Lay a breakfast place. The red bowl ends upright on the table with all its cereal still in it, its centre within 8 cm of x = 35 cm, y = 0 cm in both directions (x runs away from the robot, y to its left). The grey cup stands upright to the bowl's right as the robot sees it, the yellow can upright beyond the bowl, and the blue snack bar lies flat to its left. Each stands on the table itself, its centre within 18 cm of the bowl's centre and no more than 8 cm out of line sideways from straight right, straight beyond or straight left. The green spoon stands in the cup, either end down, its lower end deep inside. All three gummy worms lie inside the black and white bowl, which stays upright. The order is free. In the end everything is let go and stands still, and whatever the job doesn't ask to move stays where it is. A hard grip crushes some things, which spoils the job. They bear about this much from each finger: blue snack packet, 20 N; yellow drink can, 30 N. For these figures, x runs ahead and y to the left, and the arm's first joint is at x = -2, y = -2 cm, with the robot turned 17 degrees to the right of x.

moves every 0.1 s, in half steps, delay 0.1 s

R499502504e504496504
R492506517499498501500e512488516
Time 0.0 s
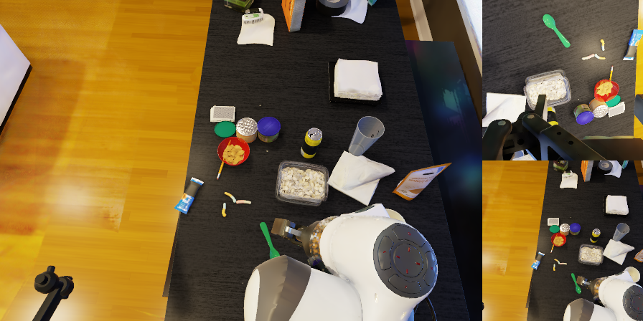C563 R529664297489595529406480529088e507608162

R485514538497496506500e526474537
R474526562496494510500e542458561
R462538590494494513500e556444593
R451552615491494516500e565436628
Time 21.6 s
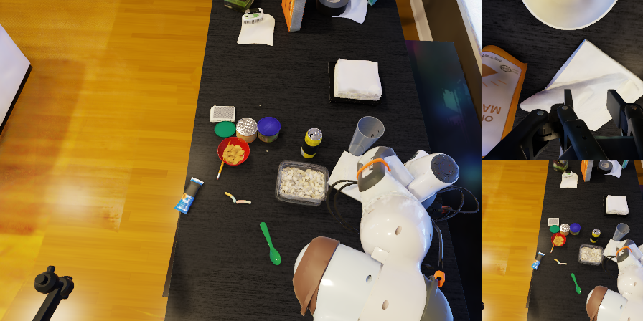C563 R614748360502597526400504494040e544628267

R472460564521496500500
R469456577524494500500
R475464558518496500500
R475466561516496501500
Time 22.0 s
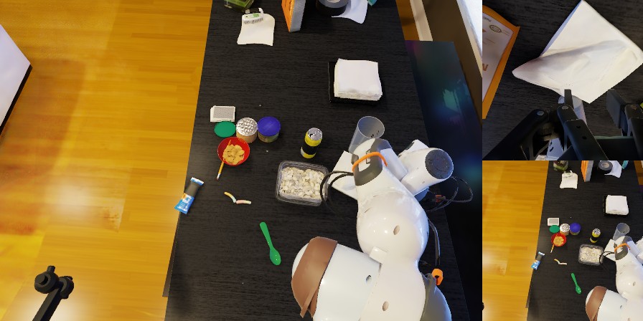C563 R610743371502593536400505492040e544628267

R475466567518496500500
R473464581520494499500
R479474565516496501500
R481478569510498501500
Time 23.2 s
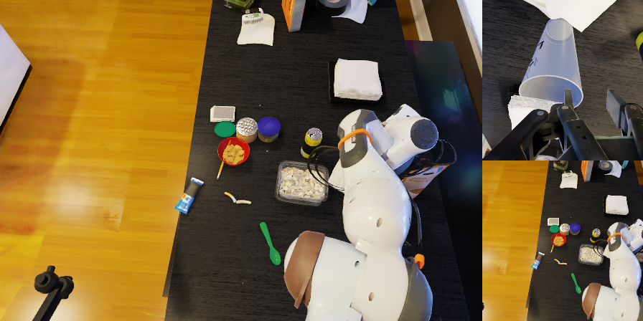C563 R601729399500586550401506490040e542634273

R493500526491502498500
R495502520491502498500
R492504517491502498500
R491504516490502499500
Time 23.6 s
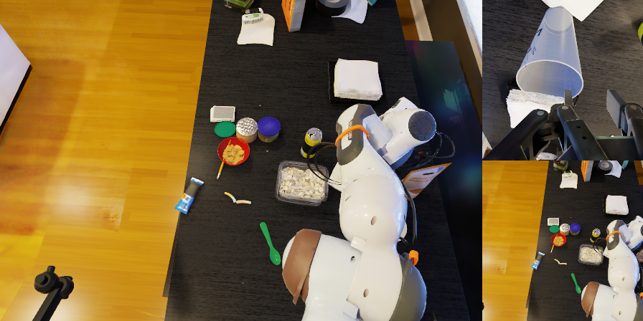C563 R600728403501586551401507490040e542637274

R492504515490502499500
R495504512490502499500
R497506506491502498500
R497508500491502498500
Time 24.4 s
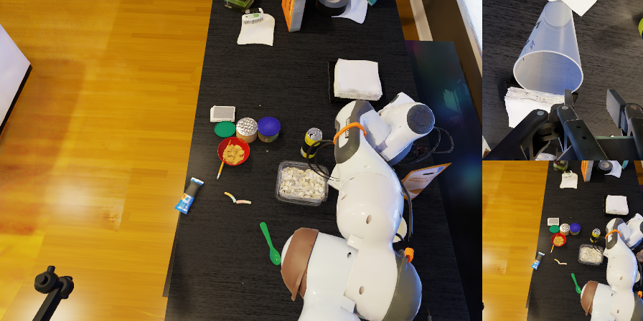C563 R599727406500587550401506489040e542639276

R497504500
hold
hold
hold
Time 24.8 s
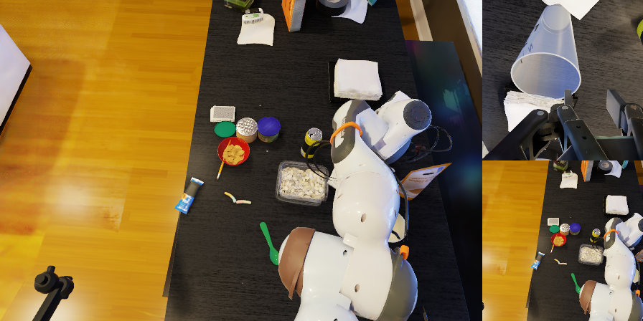C563 R599728406501588547401507490040e541640277

hold
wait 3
R501526514
R504546525
R506560535
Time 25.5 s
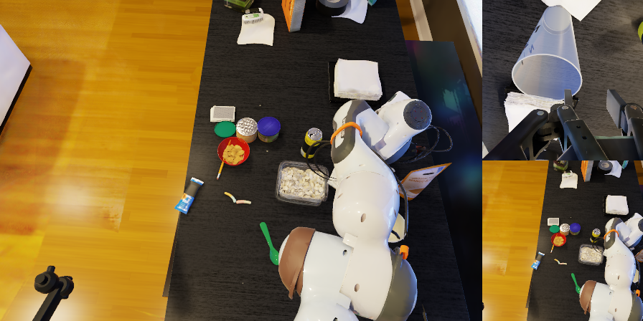C563 R599729406501589546401507490040e541642277

R506562538
R508554536
R509542532
R509530529
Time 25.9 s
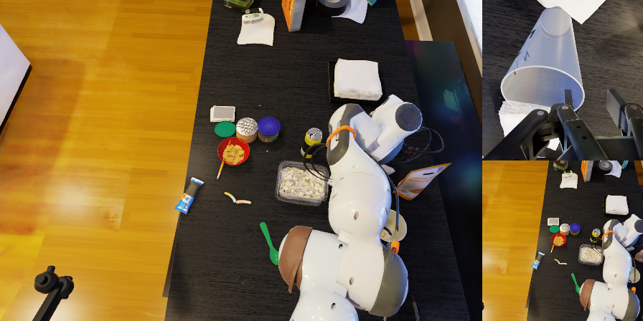C563 R599738410501589546401507490040e542650280

R508522524
R508518521
R505516518
R507516517
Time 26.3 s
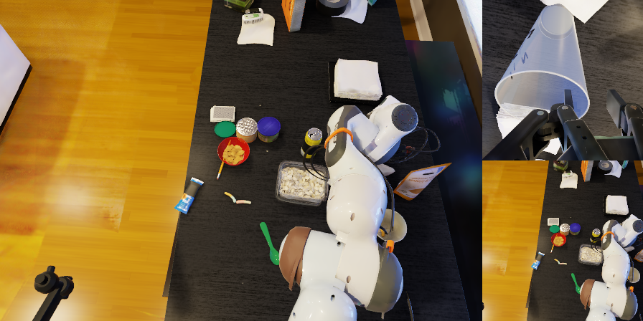C563 R599742412502589546401507490040e543656282

R505518515
R505514512
R505510510
R505504507
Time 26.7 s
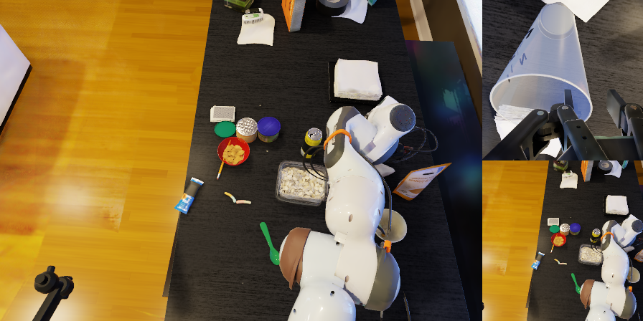C563 R599744414502589546401507490040e544660282

R505500507
R504498504
R504498504
hold
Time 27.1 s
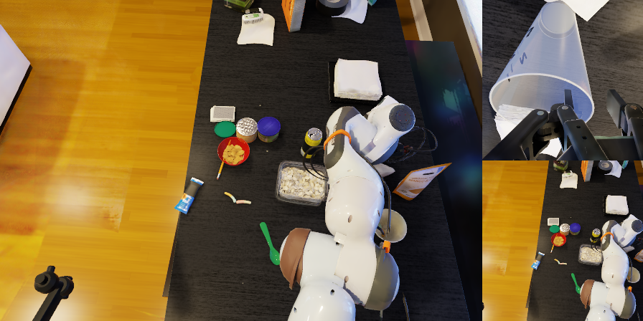C563 R600745414502589546401507490040e544661282

hold
hold
hold
hold
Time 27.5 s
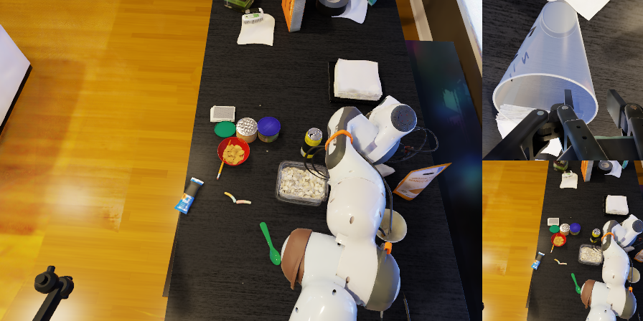C563 R600745415501588547401507490040e545662282

hold
hold
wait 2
R500500497500500500460
R500500497500500500460
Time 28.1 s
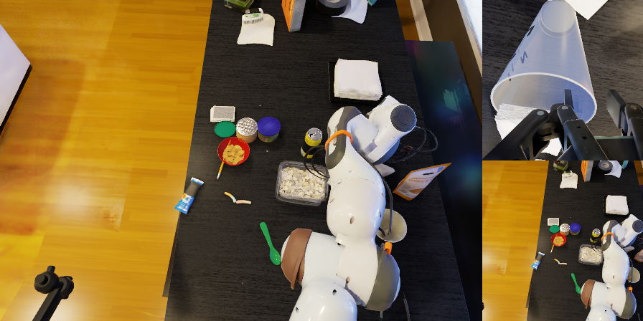C563 R600745415501588547401506490038e545662282

R500498497500500500463
R500498497500500500472
R500498497500500500481
R500498497500500500490
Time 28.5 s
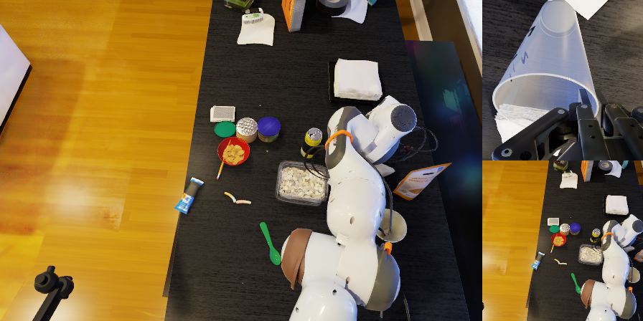C563 R600745415501588547401506490008e545662282

R499482499500500500494
R499468499500500500494
R495420490500490500494
R491376484500478500494
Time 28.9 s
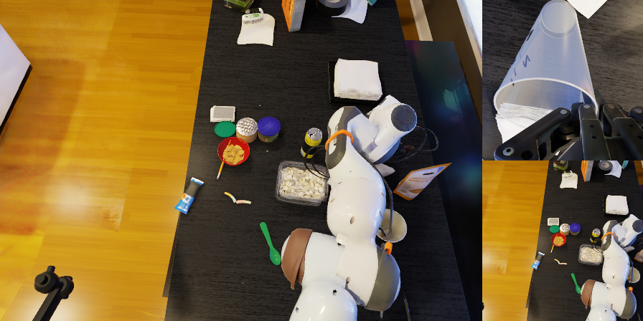C563 R600743415501588547401507490006e545660282

R478352456499468501494
R465346428499462501494
R452382403496464502494
R440418390496466502494
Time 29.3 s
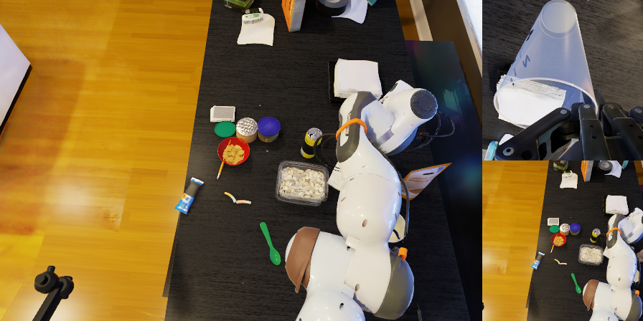C563 R600724413496587548403508478006e545649278

R433448383496468502494
R441472401497476503494
R445482400497478503494
R448488399500478503494
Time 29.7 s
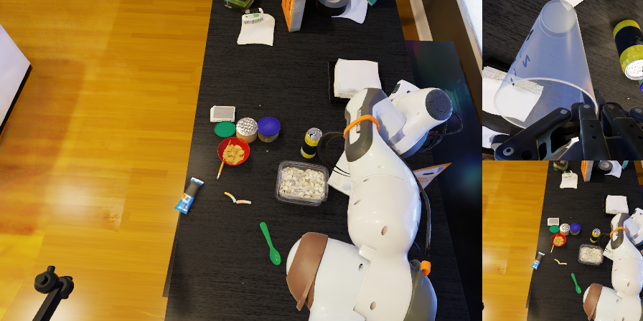C563 R594715402491589546406507466006e543633271

R447488394503476503494
R455486412506482503494
R457488410507482501494
R455490406507480501494
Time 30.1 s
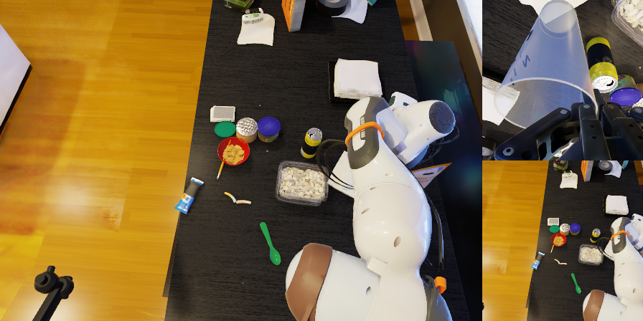C563 R587715389484589542411505455006e541622263

R452494401507478501494
R463494416507484501494
R464492414507484498494
R461492411507484498494
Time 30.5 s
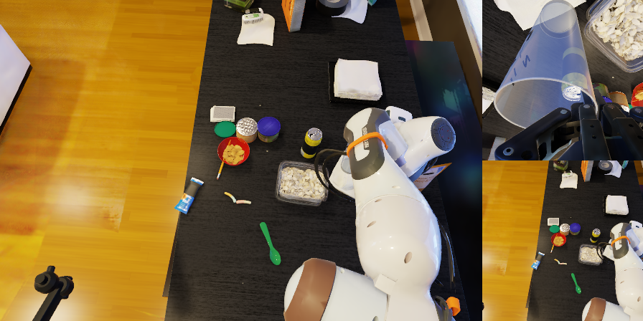C563 R581716379479589540416504447006e539615257

R457494405508482500494
R466492421508486500494
R466492418508484500494
R466492415510484498494
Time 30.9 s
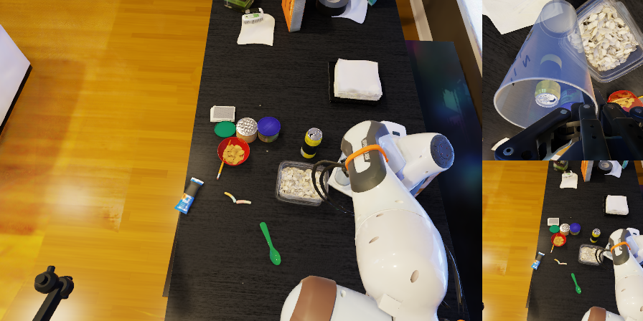C563 R575717366475589537422504438006e537609250

R461492409508482500494
R467490422508486500494
R466490421508484500494
R463490418508484500494
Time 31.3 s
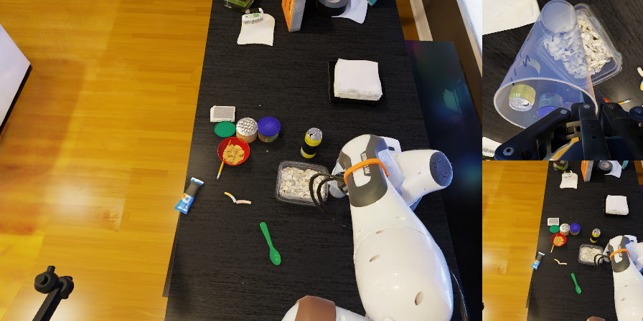C563 R570719355472589535428504431006e534604243

R458492409508482500494
R466488424509486502494
R463486421509484502494
R461486417509482502494
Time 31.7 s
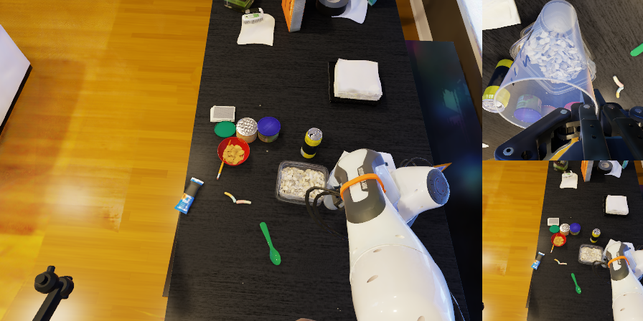C563 R565720344469590532435504424006e531601237

R455488409509480502494
R463486424509484502494
R463486421509490502494
R462486420509496502494
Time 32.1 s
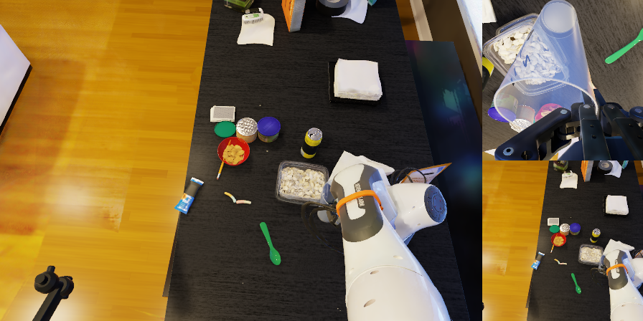C563 R559721333466590529442504418006e528598230

R458488412509498502494
R466488427509500502494
R468490425510502501494
R469496424510504501494
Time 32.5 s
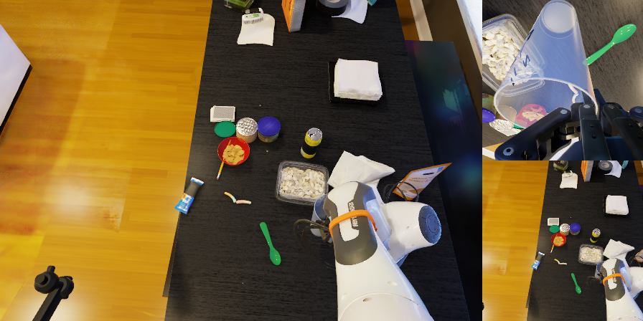C563 R553723322464589527445503417006e525596222

R467502417511504499494
R476500433511504499494
R475508435513506498494
R475516438513506498494
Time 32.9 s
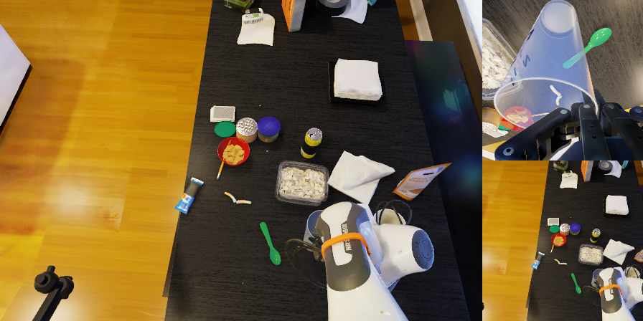C563 R547725310463589526445502416006e521594215

R471526431511504497494
R477520445510504498494
R484528458510504498494
R489534474511504497494
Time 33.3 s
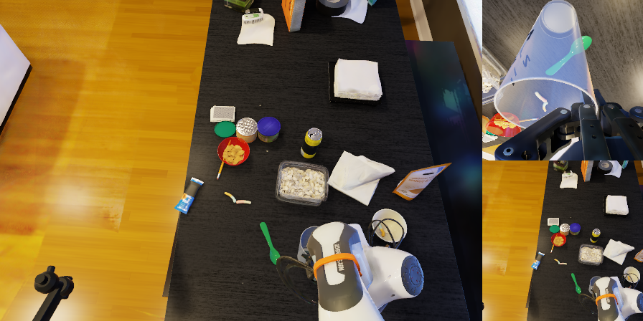C563 R543730301463589526445502416006e519594210

R495540482511504497494
R496542486510504498494
R502540491507504498494
R507534495507504498494
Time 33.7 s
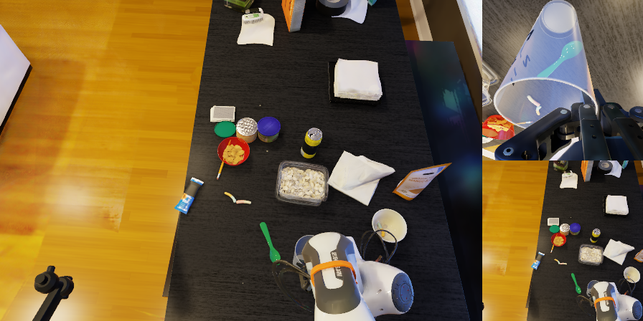C563 R540736296463588529445504417006e519594211

R511528502505504497494
R513524506505504497494
R513522509505504497494
R515522511505504497494
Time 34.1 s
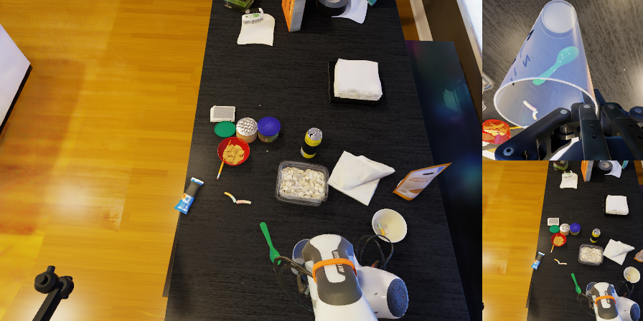C563 R539741294462588529445504417006e521594214

R516522512505504497494
R518520513507504495494
R518514516507504495494
R519508517505504497494
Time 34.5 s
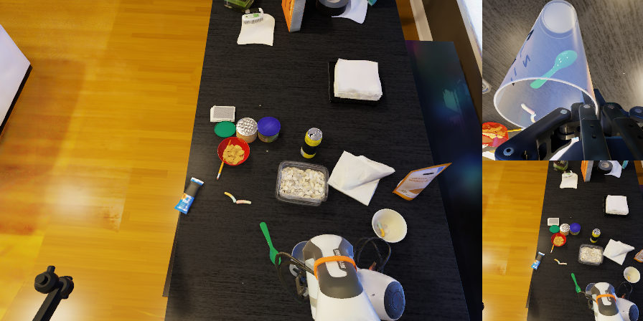C563 R539744294462588529445504417006e522595217

R519502517505504497494
R518502516504504496494
R516502515504504496494
R516502515504504496494
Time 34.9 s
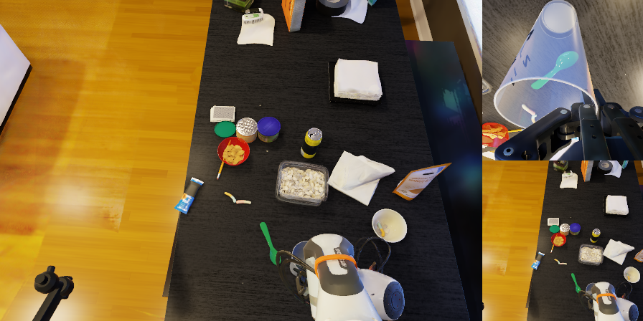C563 R539744294462588529445504417006e522595218

R515502513504504498494
R510502509
R506500505
hold
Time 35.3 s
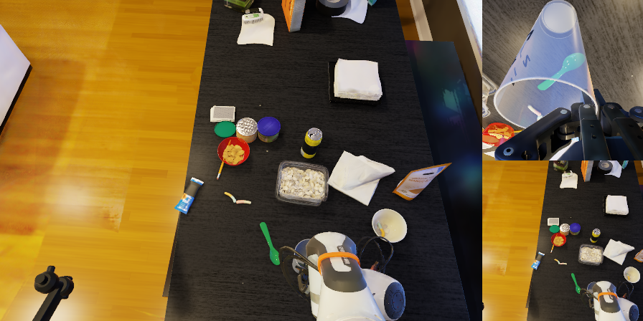C563 R541744296464588531444506418006e523595219

hold
hold
hold
R499500499500500500536
R499498499500500500536
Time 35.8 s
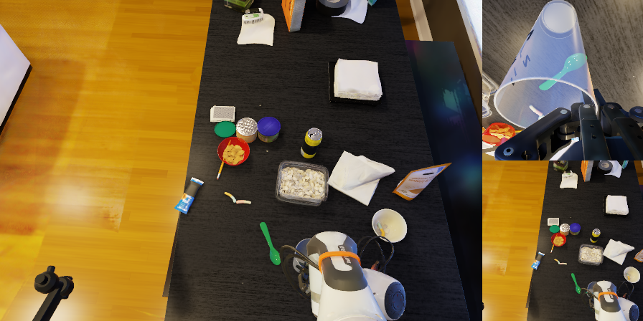C563 R541744296464588531444506418007e523595219

R499498499500500500534
R499498499500500500526
R499462499500500500517
R499428499500500500509
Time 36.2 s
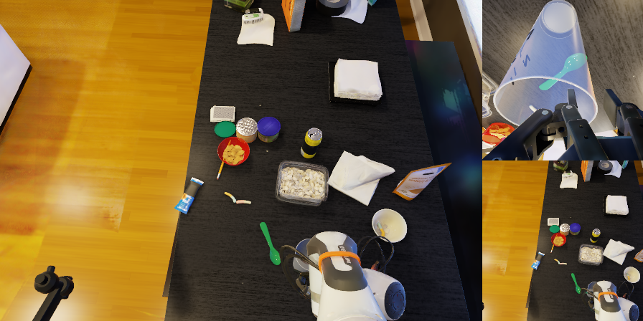C563 R541744296464588531444507418037e523595219

R486408522490512493500
R468396541482522490500
R449424557477528487500
R443458567475530486500
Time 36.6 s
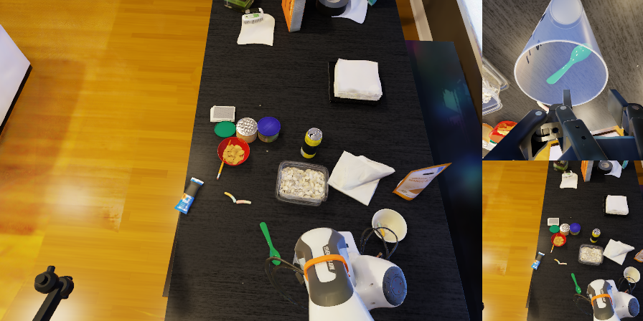C563 R540735301469591529440505420042e519594212

R454490561476528484500
R460516563474528484500
R466530568472528486500
R468538568474526487500
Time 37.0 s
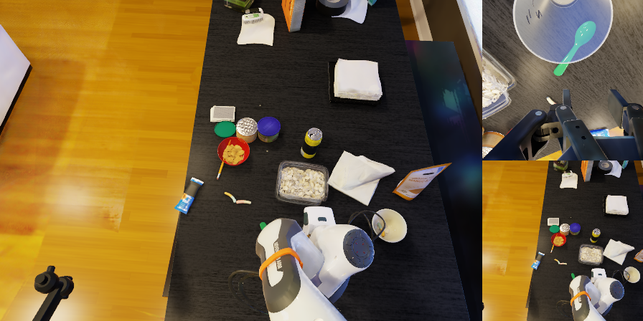C563 R531730311479595522430501428042e516594212

R469546574474528487500
R469552577472528486500
R473552572475528486500
R473560572475528486500
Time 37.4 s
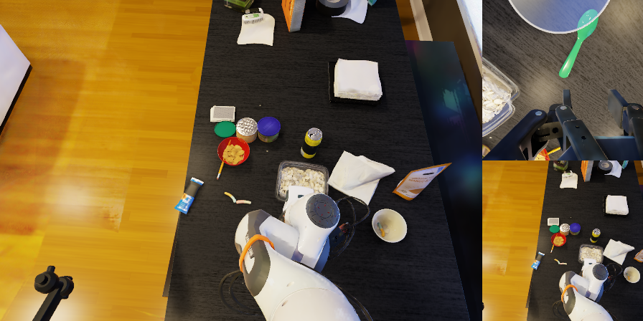C563 R526734319487598514424499436042e517595223

R471568571472530486500
R472566561474528487500
R476576554471528487500
R486582546471528485500
